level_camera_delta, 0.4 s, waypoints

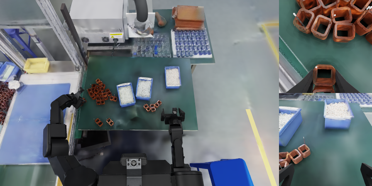R 201 1084 412, -2 39 92, 100 -3 4, 99. L -406 1155 511, 36 85 38, 74 -1 -68, 30. Camera 1175, 0 90 44, 100 0 0

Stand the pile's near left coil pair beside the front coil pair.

R497501500 L518449467502501500486
